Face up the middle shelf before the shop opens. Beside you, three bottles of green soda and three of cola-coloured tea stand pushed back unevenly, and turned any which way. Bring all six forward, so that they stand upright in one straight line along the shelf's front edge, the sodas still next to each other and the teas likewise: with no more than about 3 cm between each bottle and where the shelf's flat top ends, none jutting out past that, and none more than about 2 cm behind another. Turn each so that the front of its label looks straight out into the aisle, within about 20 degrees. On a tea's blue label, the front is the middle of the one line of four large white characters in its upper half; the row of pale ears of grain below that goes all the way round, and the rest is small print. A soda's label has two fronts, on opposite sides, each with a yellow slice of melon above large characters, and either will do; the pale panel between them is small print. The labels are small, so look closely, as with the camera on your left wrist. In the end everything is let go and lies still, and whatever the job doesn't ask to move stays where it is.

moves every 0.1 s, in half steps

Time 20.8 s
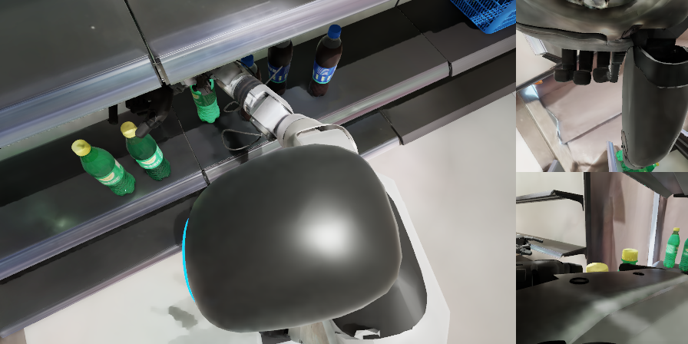C567 R432636336455499410410500545048e507621332 L458655203409515539459476412104e549627207

R508518503499510494517
R511508510498520500517
R514492514495530505509
R510468524496542514500
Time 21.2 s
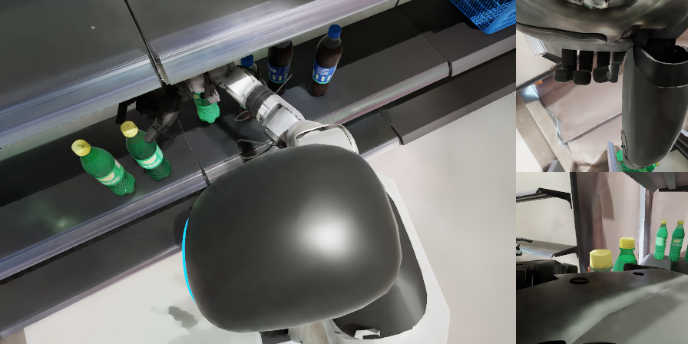C567 R435639337444498417417503556061e514627329 L458655203409515539459476412104e549627207

R512462526498546514500
R516464525498548512500
R518466525500548510500
R521472521501548508500
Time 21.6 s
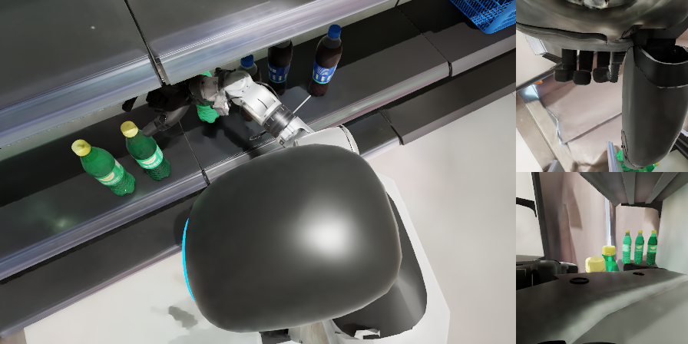C567 R437635341423492437437501578061e524634320 L458655203409515539459476412104e549627207

R521472521503548507500
R523476522505548505500e528520452
R523480522504548503500e522516453
R522482518502546502500
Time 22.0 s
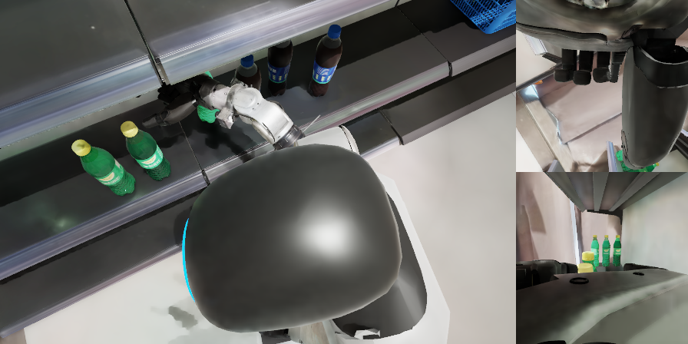C567 R441632345409490460460499592061e528638312 L458655203409515539459476412104e549627207

R518482513501544504500
R520486517504546503500
R521492521502548498500
R519488523504548499500
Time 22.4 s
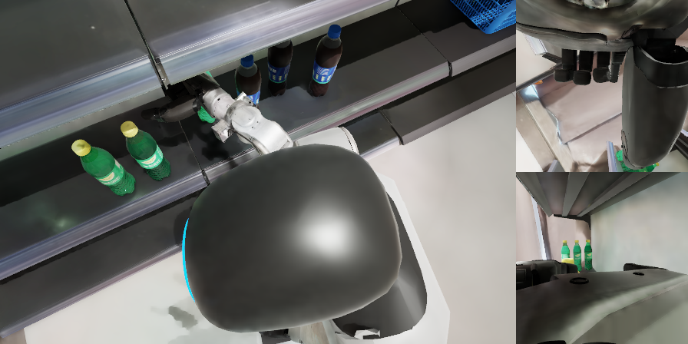C567 R444629349401487491491500600061e525641302 L458655203409515539459476412104e549627207

R520488525504548499500
R520490525504546499500
R521488523503546496500
R521486523503546496500
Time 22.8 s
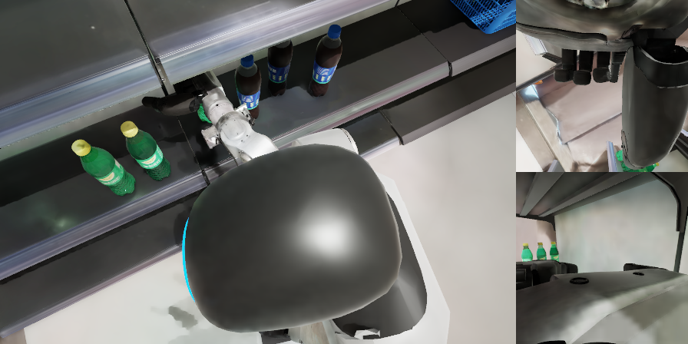C567 R447627355403487520520500598061e519641294 L458655203409515539459476412104e549627207

R525486522501548494500
R527488522501548494500
R527490522499546494500
R527492522499544492500
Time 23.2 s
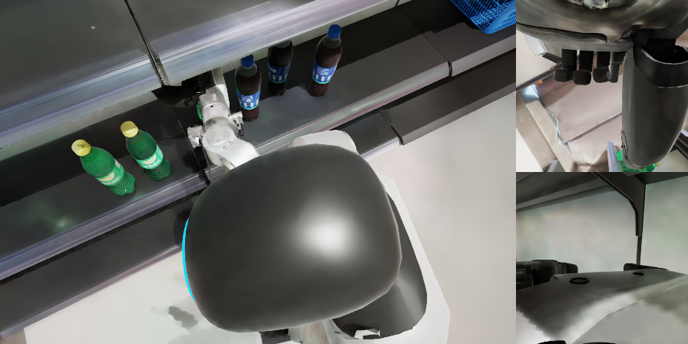C567 R453624360413488548549501587061e509639289 L458655203409515539459476412104e549627207

R527494522498544490500
R527492522498544490500
R527492524496544489500
R527494524496540489500
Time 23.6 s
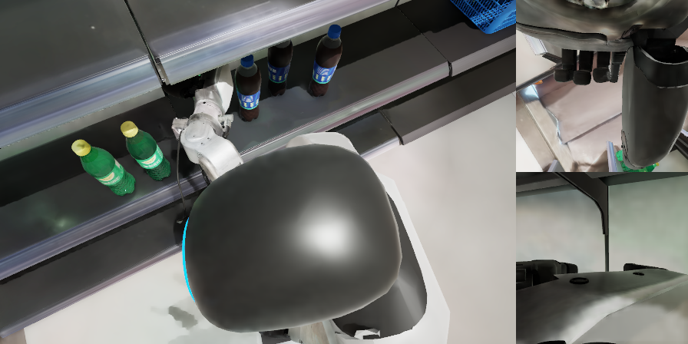C567 R458623365428492569569502572061e500635287 L458655203409515539459476412104e549627207

R516496515500526490500
R509500509502518490500
R503496509503512492500
R499492508503510496500
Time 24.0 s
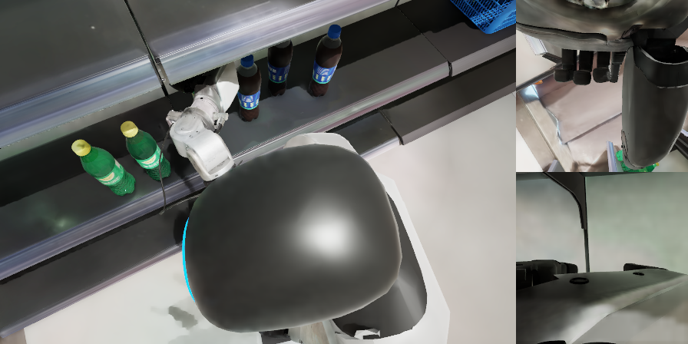C567 R462625370441498581581501559061e494632288 L458655203409515539459476412104e549627207

R497492506503508496500
R493492503503506496500
R491490503505506497500
R490490502505506497500
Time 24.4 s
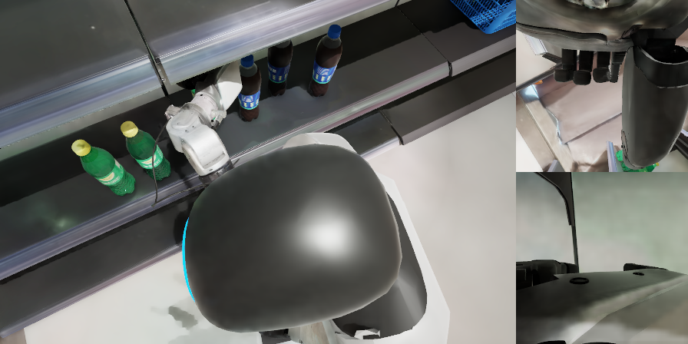C567 R465626373447500585585500553061e492631289 L458655203409515539459476412104e549627207

R488488500
R485486496
R483484491506496499500
R481482491506496499500
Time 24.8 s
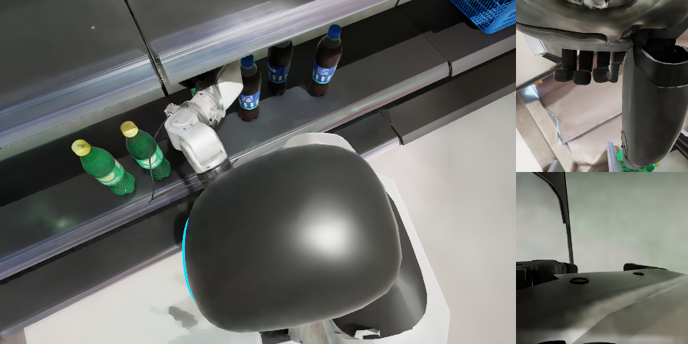C567 R466626374450501586586500550061e492631289 L458655203409515539459476412104e549627207

R479482491506496499500
R479482491506494499500
R479482491506494501500
R483484491504494501500
